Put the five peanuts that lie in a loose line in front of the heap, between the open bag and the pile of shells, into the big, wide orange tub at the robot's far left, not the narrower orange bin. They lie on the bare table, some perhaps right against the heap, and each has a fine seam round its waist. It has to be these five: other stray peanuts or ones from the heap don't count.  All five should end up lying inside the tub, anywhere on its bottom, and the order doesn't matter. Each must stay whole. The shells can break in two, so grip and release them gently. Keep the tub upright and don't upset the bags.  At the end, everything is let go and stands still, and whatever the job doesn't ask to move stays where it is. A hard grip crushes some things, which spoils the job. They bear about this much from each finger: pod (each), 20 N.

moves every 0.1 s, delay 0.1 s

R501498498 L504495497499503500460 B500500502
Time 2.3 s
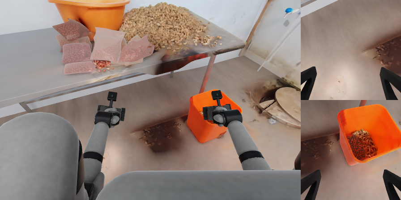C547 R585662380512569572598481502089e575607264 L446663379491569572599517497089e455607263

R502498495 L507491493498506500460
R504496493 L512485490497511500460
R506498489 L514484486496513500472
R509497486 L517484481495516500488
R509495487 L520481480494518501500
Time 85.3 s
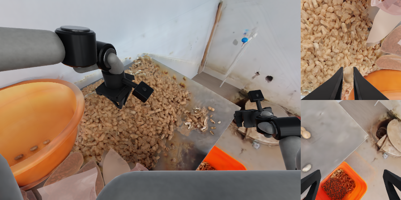C546 R606630354513569572598481501089e586600238 L471586331500600498458499409014e418507264

L431481493501475500500
L430484493500475500500
L429486493500474500500
L430491491500474500500
L431494491500475500500
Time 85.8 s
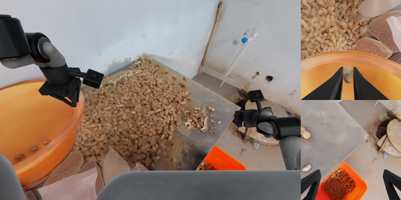C546 R606630354513569572598481501089e586600238 L437580327500600499500499400014e416501245

L431500492501475500500
L431505492501474500500
L435518491500475500500
L438526492499477500500
L450540492499482499500
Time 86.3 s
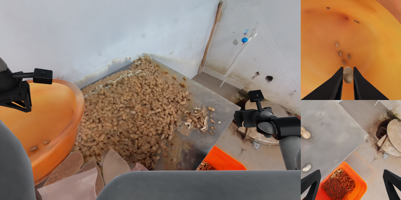C546 R606630354513569572598481501089e586600238 L402584324500600501542501409014e415501240

L459551494500485499500
L477562497499491499500
L487567499499494498500
L495569501499497498500
L498571499
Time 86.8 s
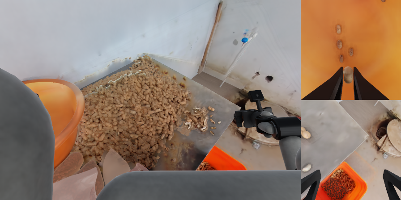C546 R606630354513569572598481501089e586600238 L383611321498600501560502420014e412510252

L503565501499499498500
L506559502
L506548502
L506540501e498530511
L506528502e498522506
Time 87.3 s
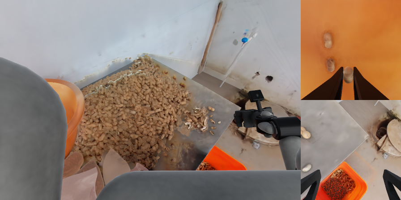C546 R606630354513569572598481501089e586600238 L381640321499600500562500421014e411526264

L504521499
L504513497499500499513
L502503501500500500513
L503498504501501500509
L503498504
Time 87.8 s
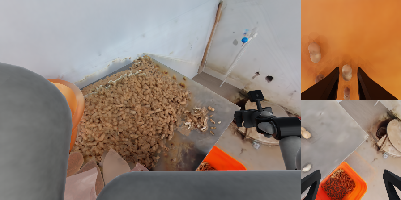C546 R606630354513569572598481501089e586600238 L382648320500600498562499421025e411533266

L503498504
L503497504
L503498503
L502498502
L501498502
L501498502
L501498501
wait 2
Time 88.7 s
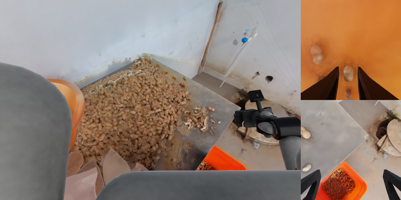C546 R606630354513569572598481501089e586600238 L382648320500600499562499421026e411533265

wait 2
L499487500500500500514
L499476500500500500514
L497455500500501500508
L493442495499501501500
L493430496500502501500
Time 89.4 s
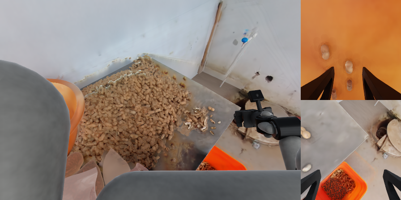C546 R606630354513569572598481501089e586600238 L385637322501600500559499419039e411526262

L493425498501504502500
L493425496500506502500
L494427495500507501500
L496434495500508501500
L497439495500508501500
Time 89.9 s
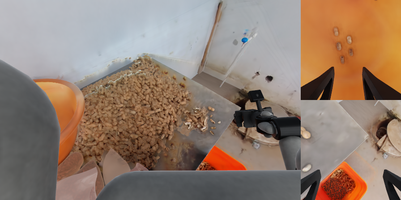C546 R606630354513569572598481501089e586600238 L384603321501600499549499413039e412508249

L498450496500506500500
L497457497501505500500
L497470496500504501500
L498479496500503501500
L499489497
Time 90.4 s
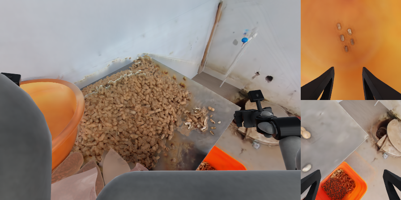C546 R606630354513569572598481501089e586600238 L384583321501600500539500408039e415501240

L498495497
L498498497
L499499497
L499499497
L498499497
L498498498
L499499498
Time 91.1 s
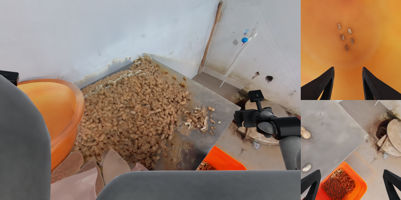C546 R606630354513569572598481501089e586600238 L384581320500600500538500408039e415500239

hold
hold
hold
hold
hold
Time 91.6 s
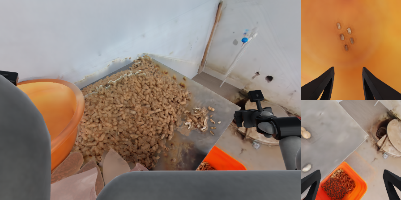C546 R606630354513569572598481501089e586600238 L384581320500600500539500408039e415500239

hold
hold
hold
hold
hold
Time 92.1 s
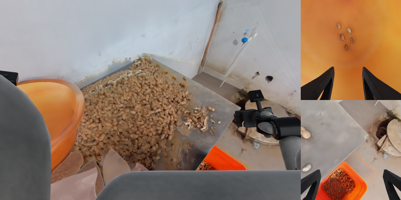C546 R606630354513569572598481501089e586600238 L384581320500600500539500408039e415500239

hold
hold
hold
hold
hold
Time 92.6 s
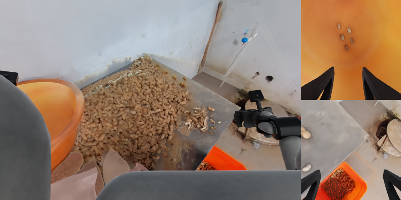C546 R606630354513569572598481501089e586600238 L384581320500600500539500408039e415500239

done
